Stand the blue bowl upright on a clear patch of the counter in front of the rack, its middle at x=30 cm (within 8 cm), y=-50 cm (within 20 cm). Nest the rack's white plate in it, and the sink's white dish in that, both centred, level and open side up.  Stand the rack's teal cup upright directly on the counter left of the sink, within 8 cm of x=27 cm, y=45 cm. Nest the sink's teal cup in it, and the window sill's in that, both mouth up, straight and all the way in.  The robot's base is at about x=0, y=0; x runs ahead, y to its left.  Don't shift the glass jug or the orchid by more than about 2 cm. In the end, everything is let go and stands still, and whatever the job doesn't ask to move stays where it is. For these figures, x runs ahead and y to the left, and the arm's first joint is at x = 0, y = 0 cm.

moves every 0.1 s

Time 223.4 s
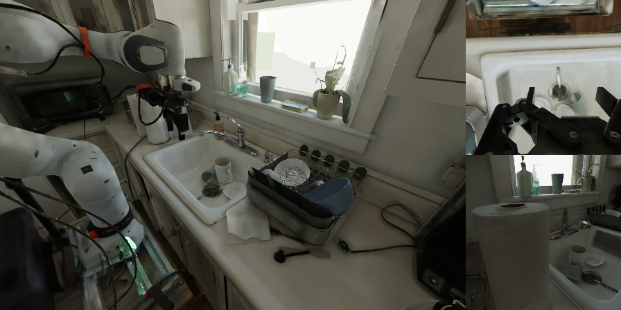C533 R448577408491600497434496575085e367505328

R524497491498500497460
R548495482495499495460
R572492473493499493460
R586490469492499493468
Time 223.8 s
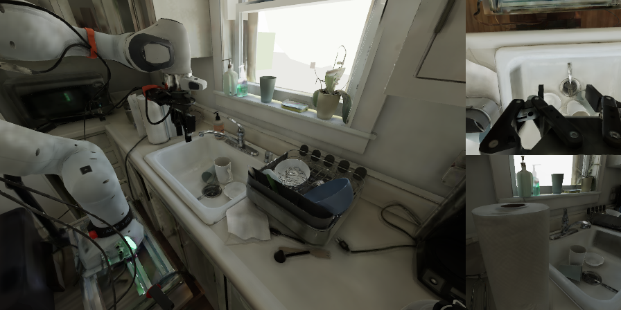C533 R459576403497600493434503575056e369503331

R590490468491499493478
R589491470491499493488
R587491471491498493500
R586491471491498493500
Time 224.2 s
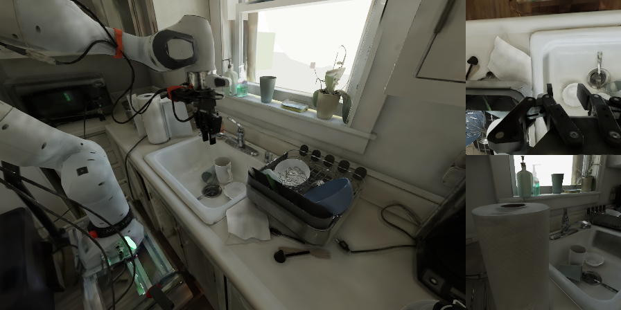C533 R484574394506599485435515575038e378498340

R586491471491498493500
R587491470491498493500
R587491470490498493500
R588491469490498493500
